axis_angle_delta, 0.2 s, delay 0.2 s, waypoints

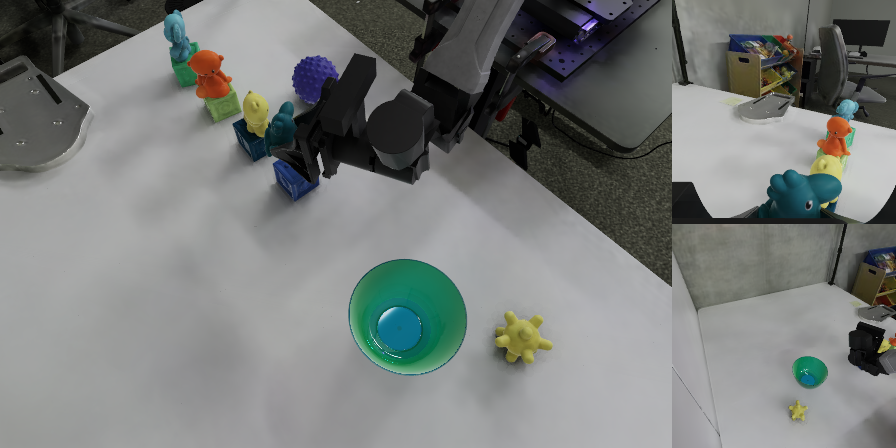R 563 -71 141, 40 -91 -9, -91 -41 5, 46. Camera 756 258 627, -29 -34 -89, -75 66 -1

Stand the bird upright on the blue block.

position: -0.8 -0.2 -3.4; rotation: 0.27 -0.15 -0.95 1.0; gripper: 4.1
